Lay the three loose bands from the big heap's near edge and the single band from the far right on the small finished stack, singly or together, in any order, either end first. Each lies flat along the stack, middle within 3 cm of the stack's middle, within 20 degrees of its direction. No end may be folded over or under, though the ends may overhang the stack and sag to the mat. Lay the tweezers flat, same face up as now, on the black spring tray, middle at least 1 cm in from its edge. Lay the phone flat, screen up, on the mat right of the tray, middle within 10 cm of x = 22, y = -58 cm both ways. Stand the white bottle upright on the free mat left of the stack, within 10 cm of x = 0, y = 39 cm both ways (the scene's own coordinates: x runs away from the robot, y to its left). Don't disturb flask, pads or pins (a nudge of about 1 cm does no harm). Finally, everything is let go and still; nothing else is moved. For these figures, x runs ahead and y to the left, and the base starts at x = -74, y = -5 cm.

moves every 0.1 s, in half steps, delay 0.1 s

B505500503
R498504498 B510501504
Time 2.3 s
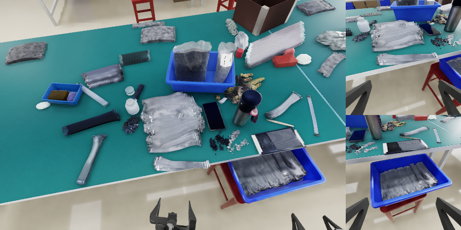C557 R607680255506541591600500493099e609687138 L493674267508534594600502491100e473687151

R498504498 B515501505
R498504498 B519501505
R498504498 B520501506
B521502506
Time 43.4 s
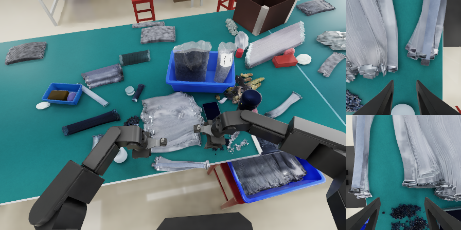C557 R527686328460592498496500600065e616628299 L464685315514599505503505400033e412629256

R505490514 L510504499
R501492510 L506502500
R501492510
R501492510
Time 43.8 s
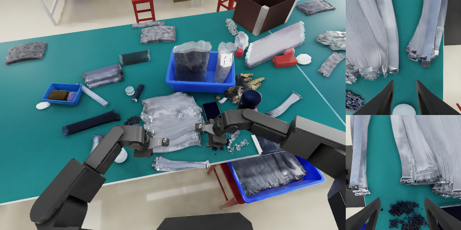C557 R528686329460592499497500600065e616627299 L466685316511599506502505400033e412628257

R501492510
R503494508
R502498506
hold
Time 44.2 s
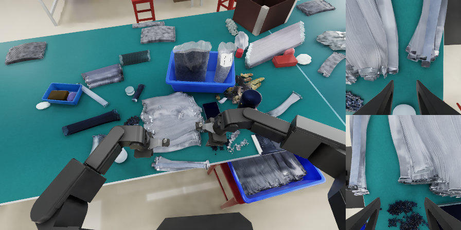C557 R528685330460592499497500600065e617627299 L466685316511599506501505400033e412628258

hold
hold
hold
R500528502501498490500 L511522513500506500500
R500550504499498482500 L522542524500510500500
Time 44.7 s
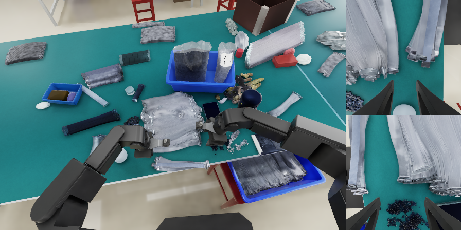C557 R529685330460592499498500600065e616627299 L466686316510599506500506400033e413629258

R498560506500498478500 L528550524496506498500
R482546495499496484500 L513542513496502498500e519510521
R483538491501496492500 L498540506e509504509
R489536491500496494500 L484534505
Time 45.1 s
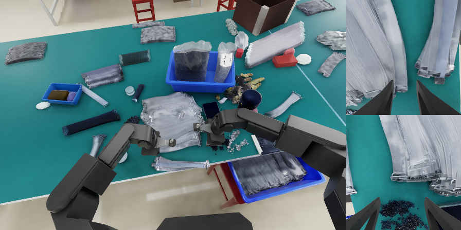C557 R530692333470595500499500600065e612628301 L472693320511599506493507400033e418632263

R491538489498496496500 L489526509
R487530485 L498518504
R487526483 L498520500
R487524485 L496524500
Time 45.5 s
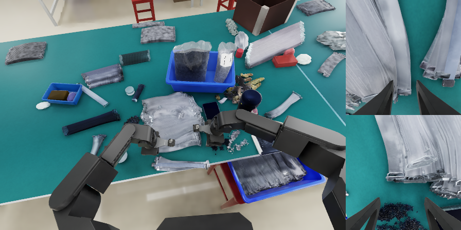C557 R531696334471596500499500600065e611629301 L470696322510599507493507400033e419632264

R487526485 L494528500
R487528485 L496526498
R485528485 L496526498
R485524485 L496524498
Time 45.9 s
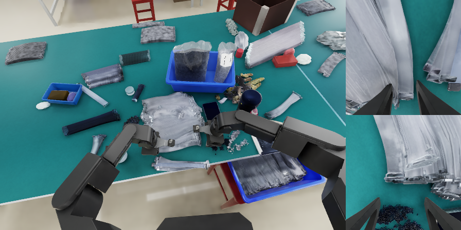C557 R531698334471596500499499600065e610629301 L470698323510599506493507401033e420634265

R485520483 L496522496
R485516483 L494518496
R485516485 L492514495
R485516485 L494512496
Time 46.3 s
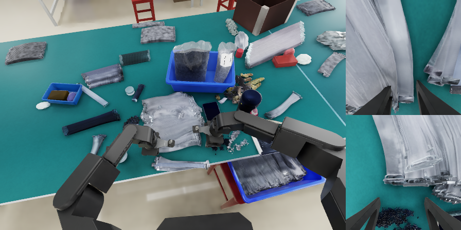C557 R530699334471596500499500600065e610630301 L470700323510599506493507400033e420635265

R485516483 L494512496
R489512485 L494510496
R496506494 L496508498
L496506498
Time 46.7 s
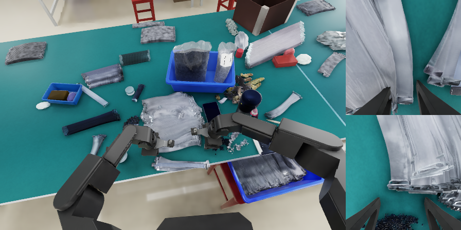C557 R529700332472596499497500600065e608631301 L470700323511599506494506400033e420635264

R498502498 L496506498
L496506498
L496506498498500500467
R498500498 L496506498498500502467
L496500496498500502478
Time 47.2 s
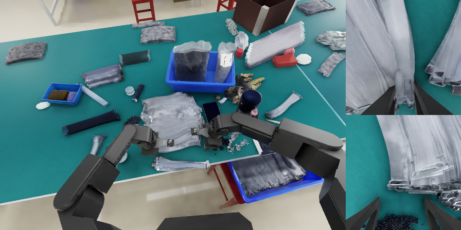C557 R529700332472596499497500600065e608631301 L470700323512599506495506400023e420635264

L498494496498500500478
L508492497500502500478
L520488497
L528490498
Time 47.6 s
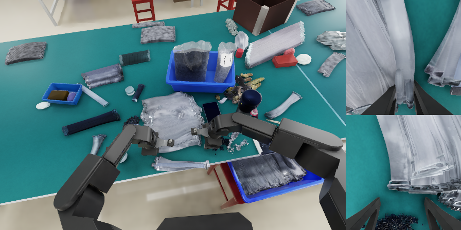C557 R529700332472596499497500600065e608631301 L470700323511599505496505400023e421635265

L536490499
L536490501
L534490500500506496490
L524490500
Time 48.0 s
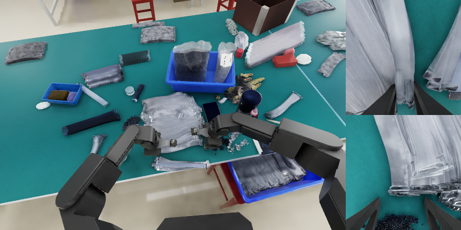C557 R529700332472596499497500600065e608631301 L472700322509599505496505400023e421635265

L520490501
L518490501
L518490501
L518490501
L518490501
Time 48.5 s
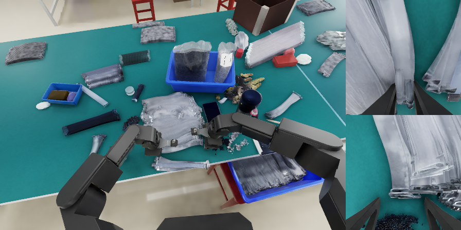C557 R529700332472596499497500600065e608631301 L473700322509599504496505400023e422635266

L514490503
L504492504
L498496504
L498498502
